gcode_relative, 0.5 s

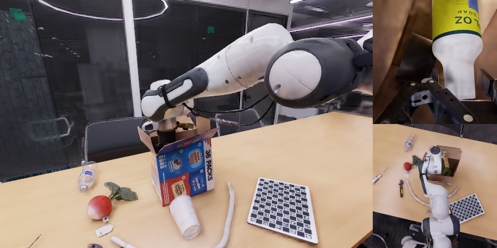R 698 239 121, -11 -5 -99, -91 -40 12, 58. Camera 70 440 512, 88 -38 -30, -40 -92 -2

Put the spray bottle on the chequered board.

G91 G1 X-0.5 Y-0.1 Z0.5 A-0.2 B0.0 C0.2 S13.2
